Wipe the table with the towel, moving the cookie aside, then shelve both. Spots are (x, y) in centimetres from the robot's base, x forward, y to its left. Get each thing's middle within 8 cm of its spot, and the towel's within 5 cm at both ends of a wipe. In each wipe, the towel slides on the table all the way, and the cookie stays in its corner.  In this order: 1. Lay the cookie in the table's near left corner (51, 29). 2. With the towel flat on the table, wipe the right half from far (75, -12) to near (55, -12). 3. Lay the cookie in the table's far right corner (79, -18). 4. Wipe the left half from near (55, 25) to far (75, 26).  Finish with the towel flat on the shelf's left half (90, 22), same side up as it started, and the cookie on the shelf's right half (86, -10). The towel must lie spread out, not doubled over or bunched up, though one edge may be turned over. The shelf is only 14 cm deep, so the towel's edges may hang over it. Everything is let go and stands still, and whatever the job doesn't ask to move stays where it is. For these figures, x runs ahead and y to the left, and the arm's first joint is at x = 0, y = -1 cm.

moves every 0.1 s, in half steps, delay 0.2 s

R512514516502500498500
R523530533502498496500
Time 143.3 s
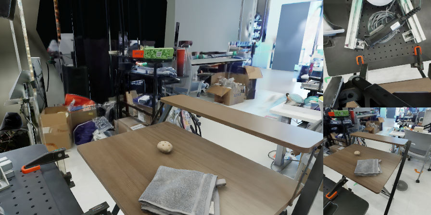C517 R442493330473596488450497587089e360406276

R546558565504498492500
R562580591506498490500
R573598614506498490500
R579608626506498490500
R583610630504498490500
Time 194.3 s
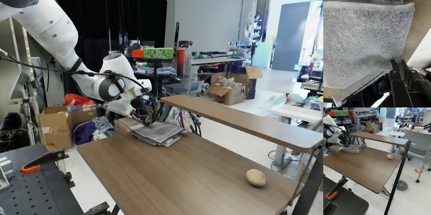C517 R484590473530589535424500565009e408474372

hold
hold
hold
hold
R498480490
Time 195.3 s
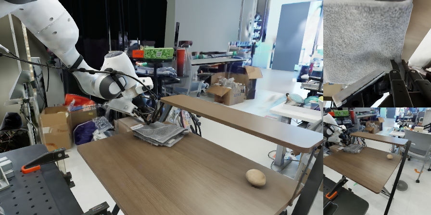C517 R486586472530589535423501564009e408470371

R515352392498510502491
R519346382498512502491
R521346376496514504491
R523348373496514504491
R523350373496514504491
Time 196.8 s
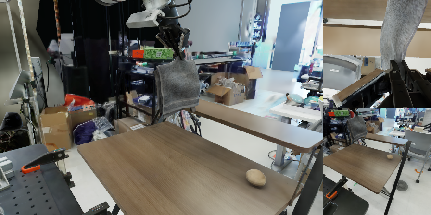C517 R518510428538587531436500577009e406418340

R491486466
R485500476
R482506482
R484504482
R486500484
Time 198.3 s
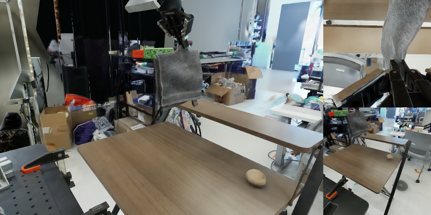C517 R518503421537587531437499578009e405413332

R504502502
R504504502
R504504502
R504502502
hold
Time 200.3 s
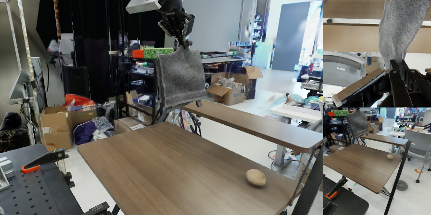C517 R519503421538587531437500578009e405413333

hold
hold
hold
hold
hold
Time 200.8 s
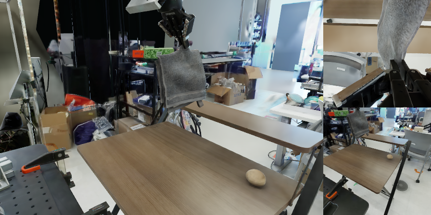C517 R519503421538587531437500578009e405414333

hold
hold
hold
hold
hold
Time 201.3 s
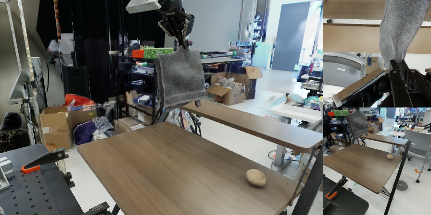C517 R519503421538587531437500578009e405414333

hold
hold
hold
hold
hold
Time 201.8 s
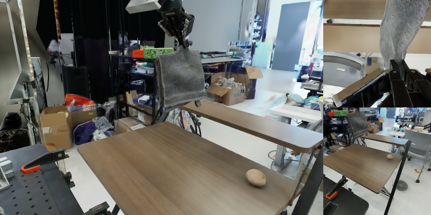C517 R519503421538587531437500578009e405414333

hold
hold
hold
hold
hold
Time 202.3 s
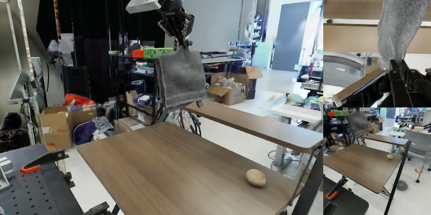C517 R519503421538587531437500578009e405414333

hold
R520500486
R543500475500502498491
R583502450502502496491
R620504431
R648506417502500494491
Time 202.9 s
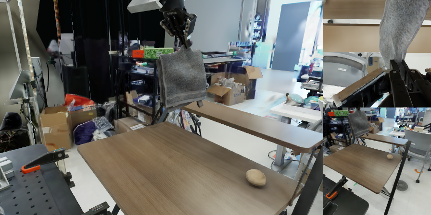C517 R521503419539587530439500579009e407414333

R664506412502500492491
R670506414504498492491
R670508418504498492491
R672508420504496492491
R674508422504496492491
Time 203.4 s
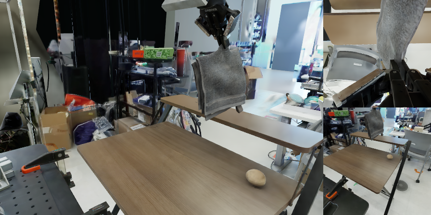C517 R547503401543585531442500581009e418419333

R672510418504496492491
R672512414504498492491
R664514408502496494491
R658516402502496494491e617604451
R648520397502494496491e613610443
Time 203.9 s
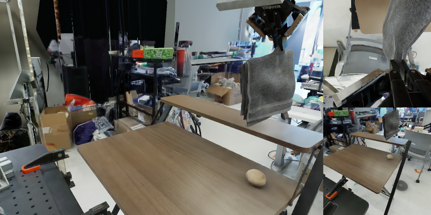C517 R576503382545583531444500583009e435430330

R643524391502494496491
R620554407500494496491
R602582428500494494491
R571608470502494494491
R546618501502494494491
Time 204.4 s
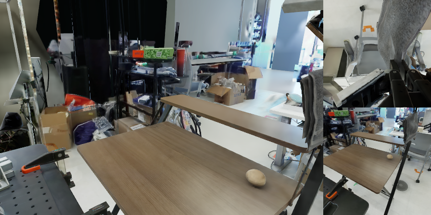C517 R597507362545584531444499583009e451444322

R515606544504496492491
R494586572504498490491
R476570593504496490491
R460564601502496492491
R448566601502496494491
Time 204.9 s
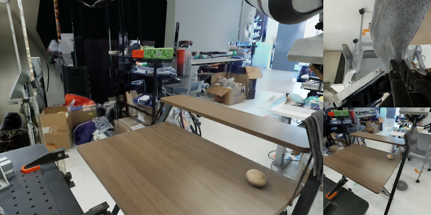C517 R602530365544584532442499581009e457460322

R442570597502496494491
R438572595502498494491
R436574595502498494491
R432568598
R430562602502498496491
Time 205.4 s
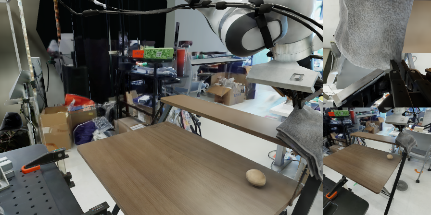C517 R591542388545582535438500579009e454463332

R423550612e471504545
R419540620
R413532624
R411526626
R411520624500504494491
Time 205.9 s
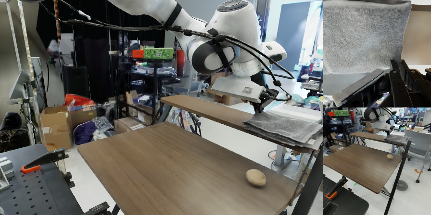C517 R576552413544582538436499577009e448465342

R413516620502502490491
R415514616502500488491
R415514614502500488491
R417512614502500488491
R419510618504500486491
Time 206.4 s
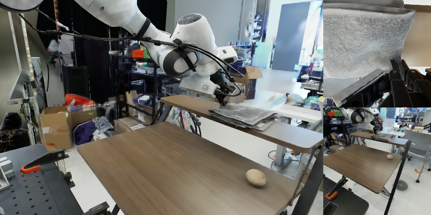C517 R558555439544580541434498575009e439468353

R421508622506500486491
R421508626506500486491
R425510620506502486491
R429510616506502486491
R448512593506502488491
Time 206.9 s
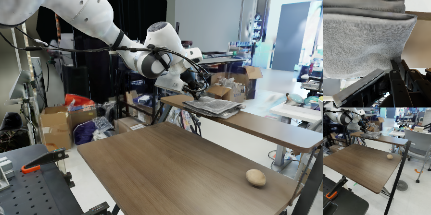C517 R538556464546577544433498574009e427473363

R464514571504502490491
R493512536502502492531
R514510510500502494531
R524506495500502496531
R526504489500504496521
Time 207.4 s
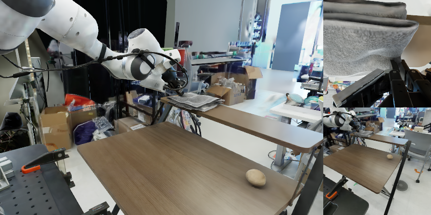C517 R523556484550573546433499574014e420484367

R526502487500504498511
R524504487
R520506488
R514504492
R506504498
